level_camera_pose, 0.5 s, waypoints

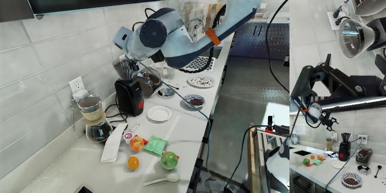R -95 226 686, -33 44 84, 15 90 -41, 89. Camera 622, -4 55 84, 100 7 0
R476557422467544584515590459089

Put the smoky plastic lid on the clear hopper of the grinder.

R477556420468545583516589458089
